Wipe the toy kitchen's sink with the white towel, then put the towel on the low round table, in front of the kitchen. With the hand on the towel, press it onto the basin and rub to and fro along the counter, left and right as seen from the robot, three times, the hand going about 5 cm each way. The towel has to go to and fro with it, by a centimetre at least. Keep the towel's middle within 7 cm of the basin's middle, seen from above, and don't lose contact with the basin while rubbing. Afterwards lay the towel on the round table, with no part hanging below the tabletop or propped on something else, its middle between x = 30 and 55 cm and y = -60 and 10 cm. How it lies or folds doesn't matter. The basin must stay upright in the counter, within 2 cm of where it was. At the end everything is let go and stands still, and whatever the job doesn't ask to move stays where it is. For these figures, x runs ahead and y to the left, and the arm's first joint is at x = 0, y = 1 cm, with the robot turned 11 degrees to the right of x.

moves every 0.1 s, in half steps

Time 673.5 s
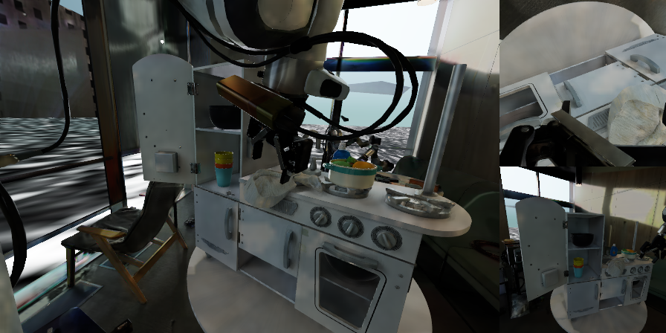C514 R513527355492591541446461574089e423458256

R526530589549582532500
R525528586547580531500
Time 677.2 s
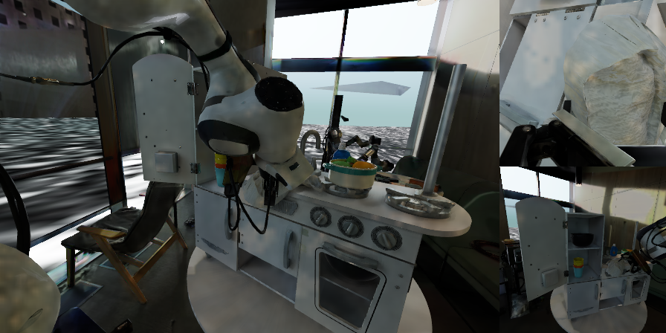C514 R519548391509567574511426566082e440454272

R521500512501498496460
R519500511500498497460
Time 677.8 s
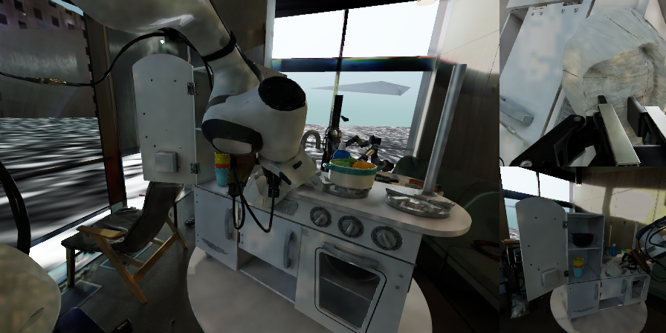C514 R521547392510567574509426566022e441454274

R504504505500498500476
R500508503499498502482
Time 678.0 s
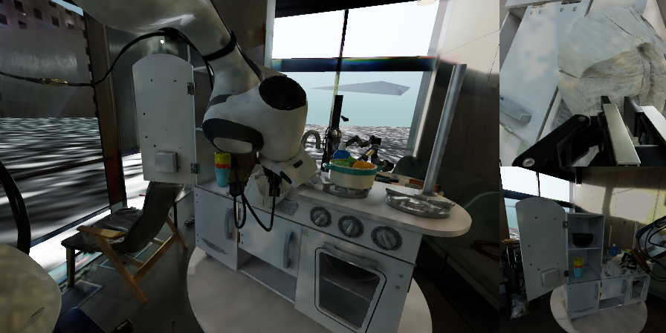C514 R521547392510567574508425566018e441454274

R500508503499498502482
R499508502499500502482
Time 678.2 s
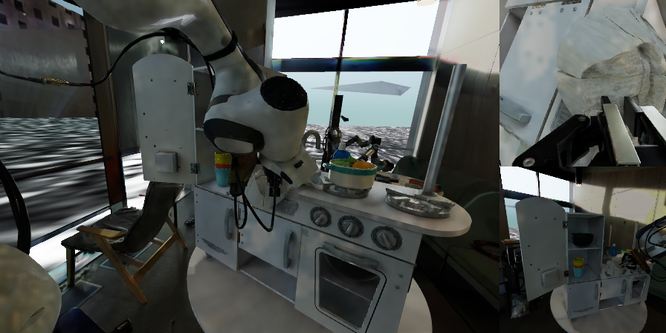C514 R521547392510567574508425566018e441454274

R499508502
R500508500
R500508500
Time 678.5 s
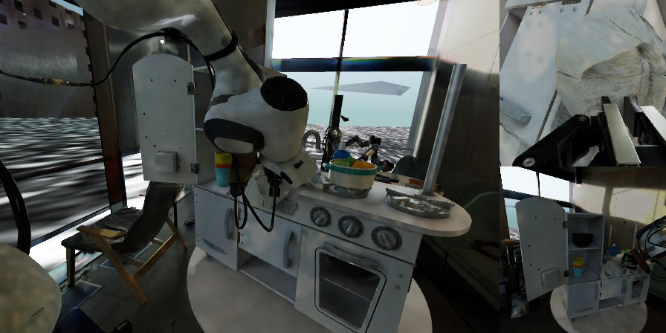C514 R521547392510567574508425566018e441454274

R500506500
R500506500
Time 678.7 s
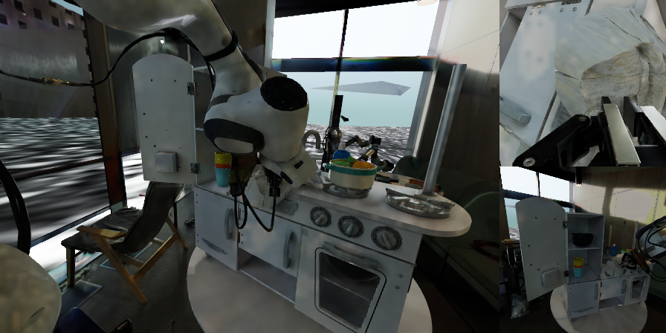C514 R521547392510567574508425566018e441454274

R500506500
R500506500
R500508500
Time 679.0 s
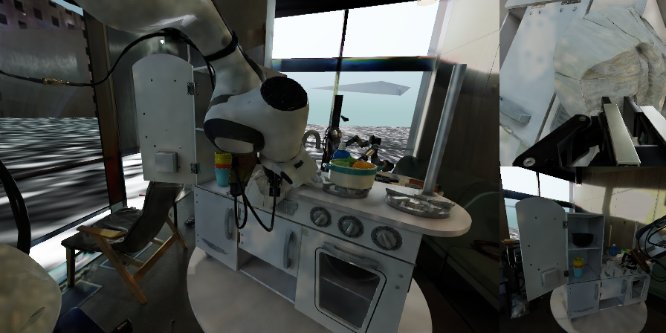C514 R521547392510567574508425566017e441454274

R500508500
R500506500
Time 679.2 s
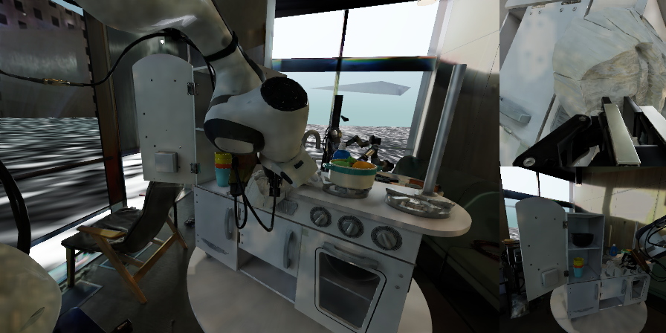C514 R521547392510567574508425566017e441454274

R498506499
R498506499
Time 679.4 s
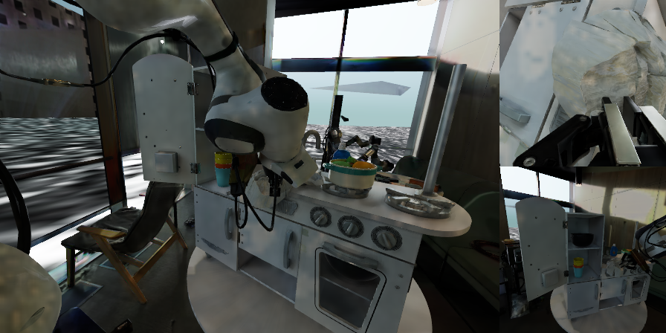C514 R521547392510567574508425566017e441454275

R497506498
R498506496
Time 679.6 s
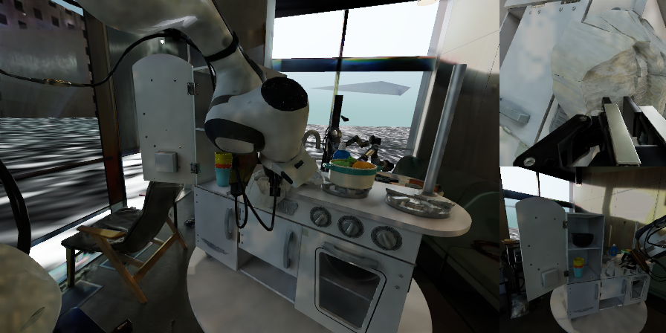C514 R522547393510567574508425566017e441454275

R498506496
R498506496
R498506496
R498506496
R496506495
R496506495
R496506495
R496508495
R496508495
R496508495
R496508495
R497508493
R497508493
R497508493
R497508493
R497508493
R497508493
R497510493
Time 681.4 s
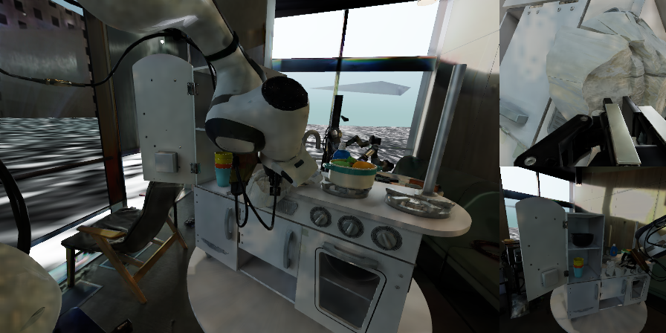C514 R522546393510566574508425566015e441454275

R497510493
R497510493
R497510493
R497510493
R497510493
R496510492
R496510492
R496510492
R496510492
R497510490
R497510490
R497510490
R497512490
R497512490
R497512490
R497512490
R497512490
R497512490
R497512490
R497512490
R497512490
R497512490
R497512490
R497504490494498501490
R497496490492496501490
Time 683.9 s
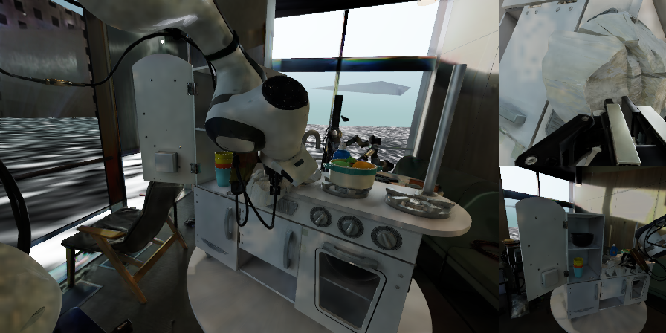C514 R522546393509567574508425566014e441454275

R497476490484492501490
R499456492479488502490
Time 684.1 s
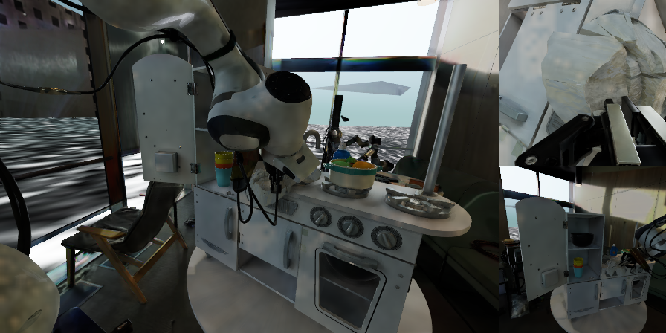C514 R521546393507570571506428569013e441454275

R501442498476484503490
R507428505477482501490
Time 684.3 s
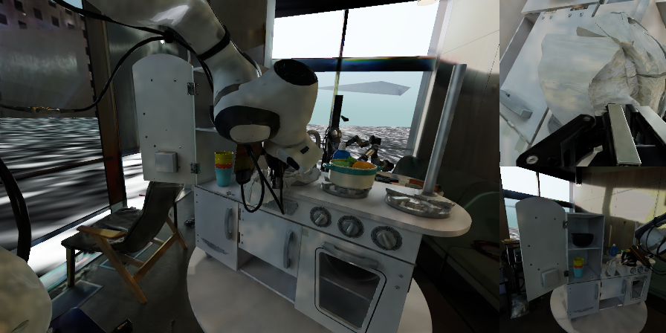C514 R521544392503574567504433574011e440454275

R519430521480478498489
R530436533481474496490
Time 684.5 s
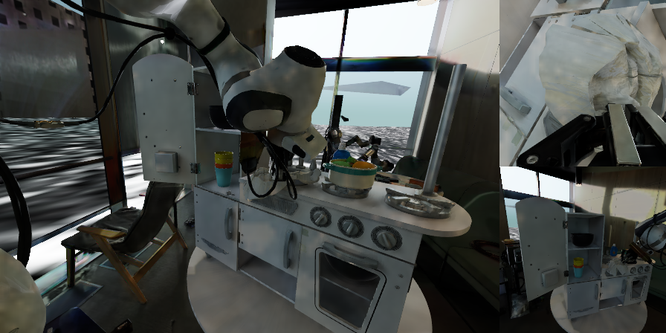C514 R521540393498578563499437578011e440454277

R541448546482470495490
R550456554482468495490
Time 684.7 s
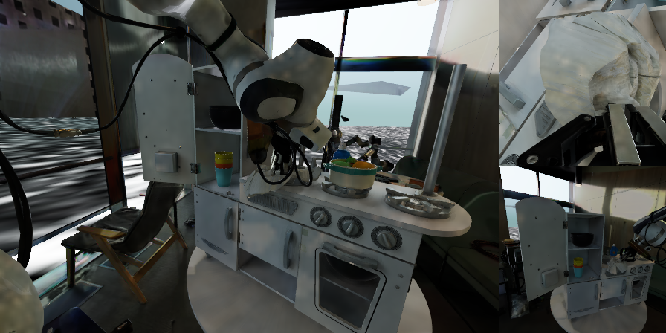C514 R523539396493581559493441581011e442454281

R555462558483466493490
R559464559484464491490
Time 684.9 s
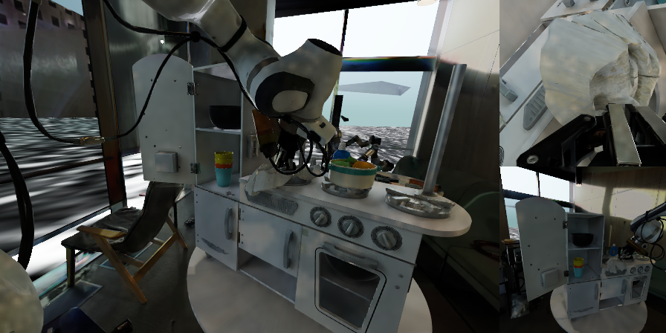C514 R525538400489583554487445582011e446454288

R556472549487468491490
R550478540489474492490
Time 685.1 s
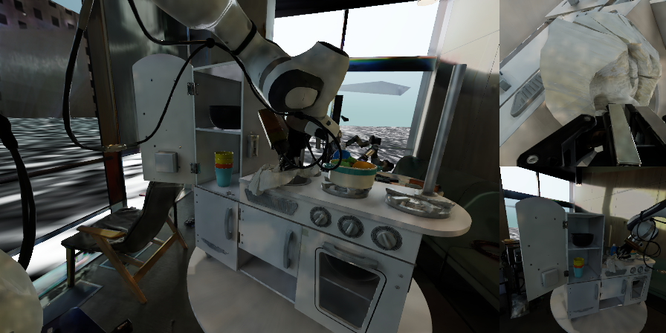C514 R528539403485585550480448583011e449456295

R538480526493484493490
R529478518499490492490
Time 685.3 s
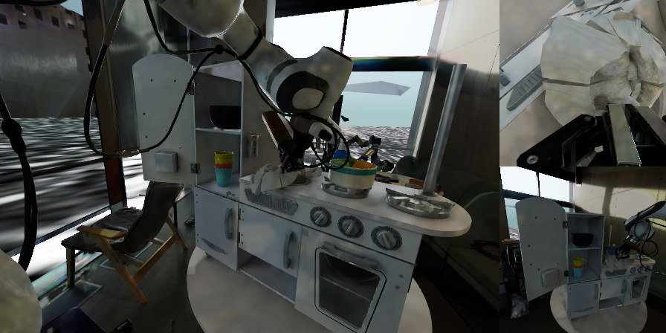C514 R529541404482586547477450584010e451457299

R514470522501496491490
R499464529504498491490
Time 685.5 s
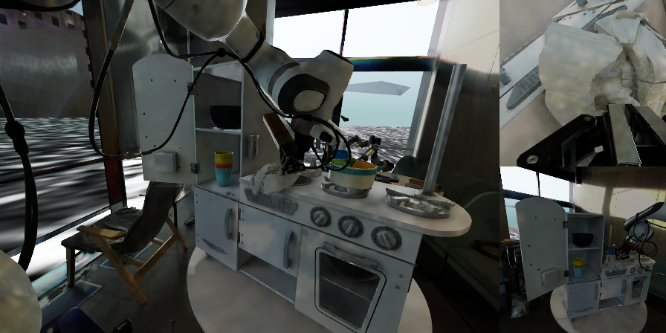C514 R529542405482587546476451584010e452458300

R486458537504498491490
R475456543504498491490
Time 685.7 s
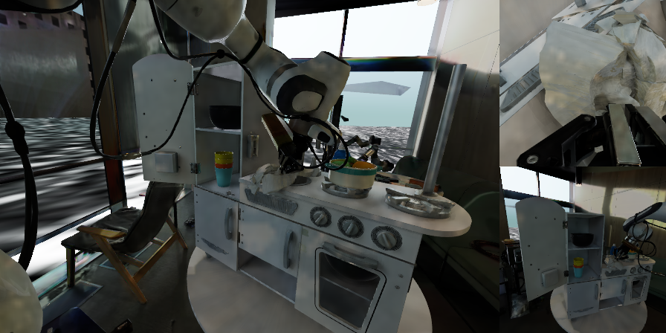C514 R528542407481587546475451583010e452458301

R494456525504500491490
R517456507504502491490
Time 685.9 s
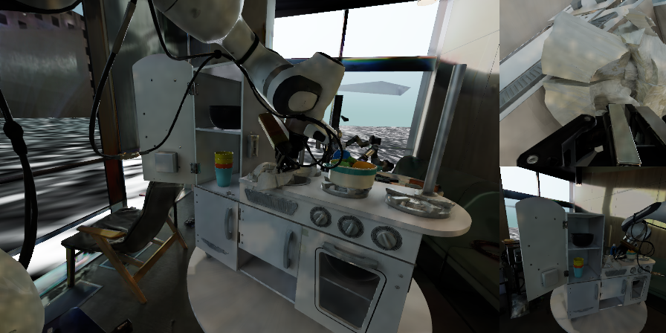C514 R526542408481587546474451583010e452458301

R548458480504504491490
R571458462504504491490
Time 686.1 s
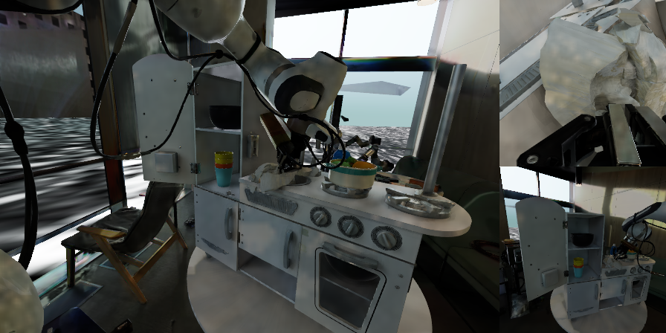C514 R527542408481587546475451583010e452458301

R573458458504502491490
R565458463505500493490
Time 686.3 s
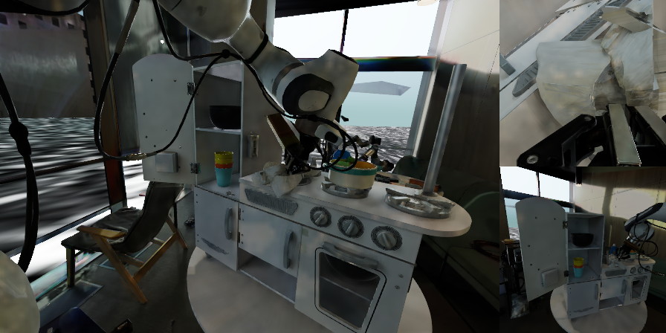C514 R533542404483587546476451584010e453458301

R530456489503498495490
R501456513503498495490
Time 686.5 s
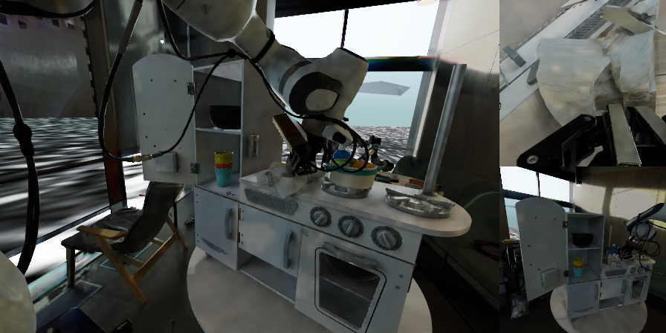C514 R537542401484587546476451584010e454458301

R464456541505498496490
R441456556505498496490
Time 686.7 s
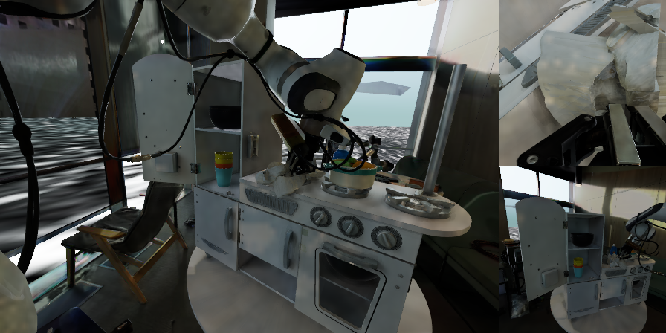C514 R534542403483587546475451584010e454458301

R440456558505500496490
R446456553505502493490
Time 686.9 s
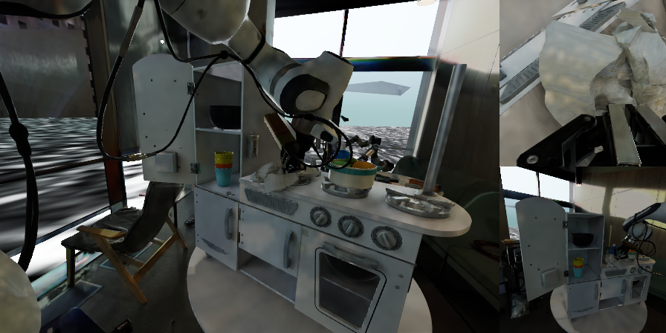C514 R529542408481587545474451583010e453458302

R481456523506504492490
R511458495506504492490
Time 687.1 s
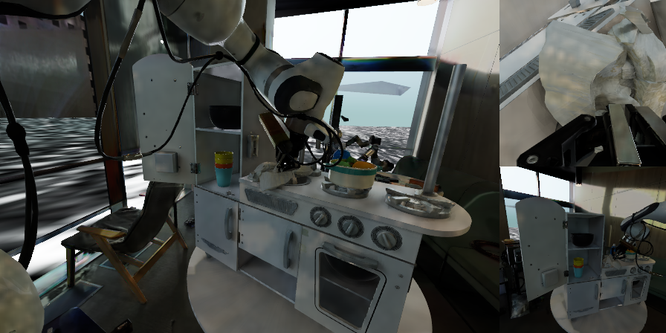C514 R527542410481587545474451583010e452458302

R543460467506504492490
R564460450506504492490
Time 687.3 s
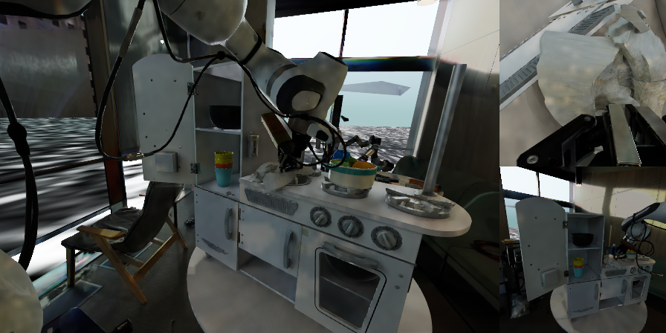C514 R530542408482587546475451584010e453458302

R566458448506502492490
R557458457505500493490
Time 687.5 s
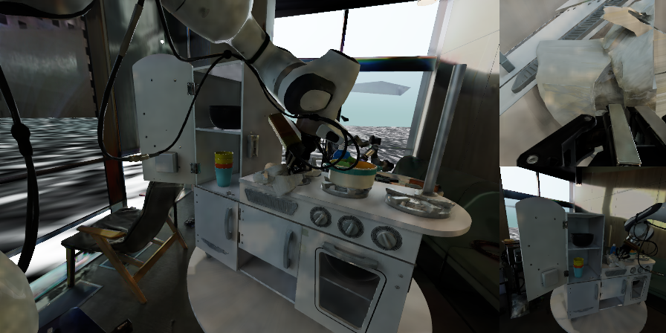C514 R535542403483587546476451584010e454458301

R524458487505498493490
R494456513505498496490
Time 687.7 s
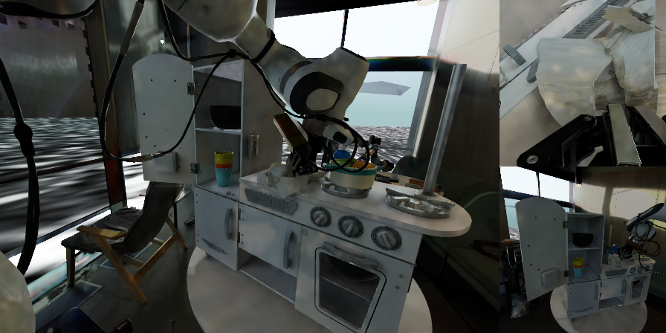C514 R537542401484587546476451584010e454458301

R461456538505498496490
R439456555505498496490
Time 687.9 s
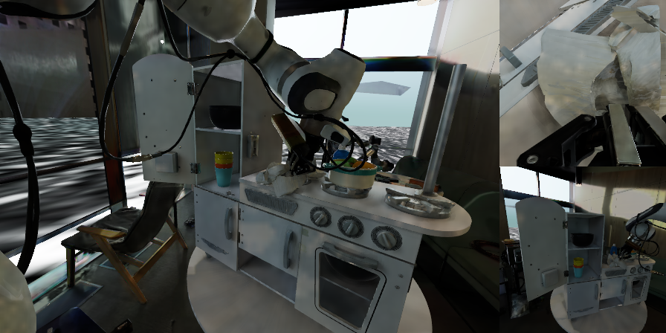C514 R534542403483587546475451584010e454458302

R437456558505500496490
R444458551505502493490
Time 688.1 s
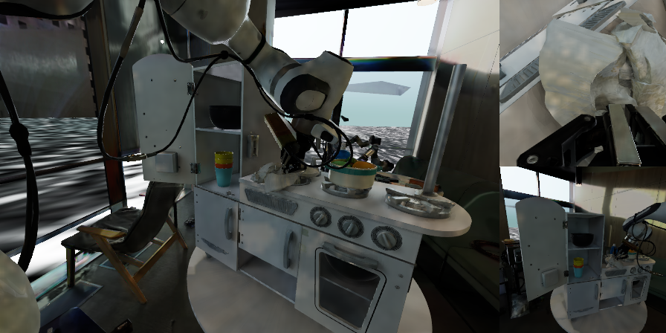C514 R529542408481587545474451583010e453458302

R480458522506504492490
R509458494506504492490
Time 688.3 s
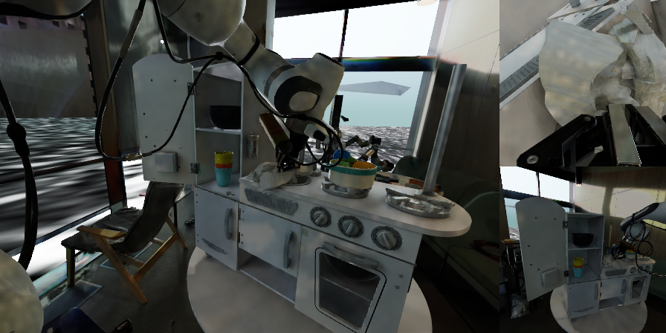C514 R527542410481587545474451583010e453458303

R544458465506504492490
R566458448506504492490
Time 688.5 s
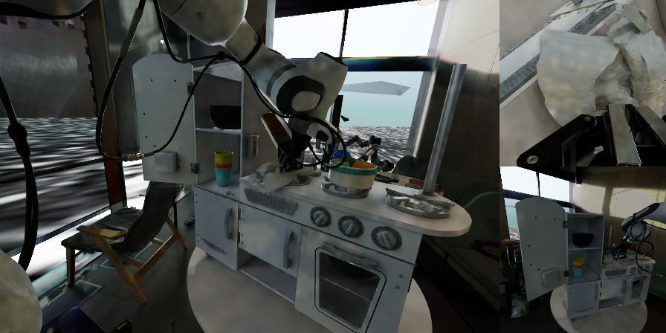C514 R530542408482587546475451584010e453458302

R566458448506502492490
R555456456505500493490
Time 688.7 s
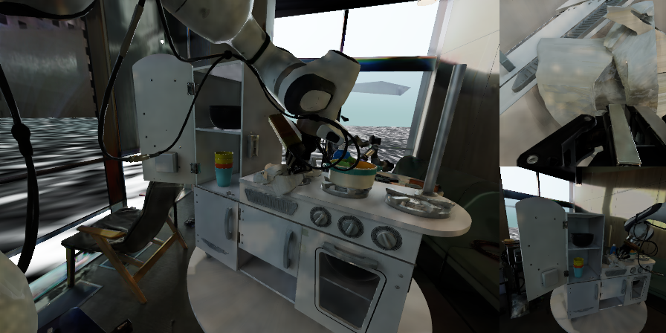C514 R535542403483587546475451584010e454458302

R522456486503498495490
R494456513505498496490
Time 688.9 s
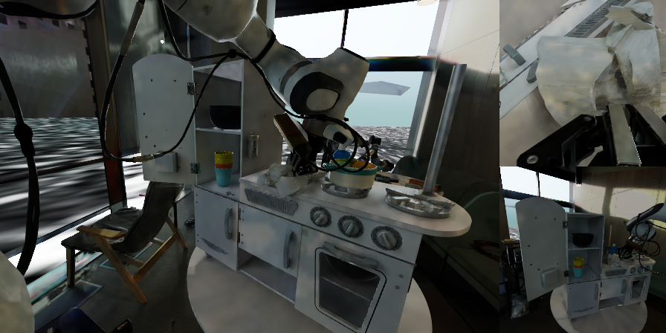C514 R537542401484587546476451584010e454458301

R462456540505498496490
R439456555505498496490
